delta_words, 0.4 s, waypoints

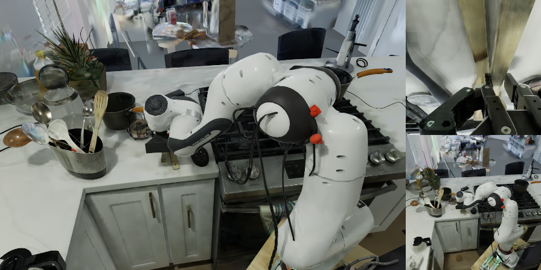R -158 709 822, -6 84 55, -100 -1 -10, 19. Camera 756, 0 65 76, 100 0 0

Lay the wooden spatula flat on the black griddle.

R right 161 up 44 away 37 ccw 1 tipright 1 close 19
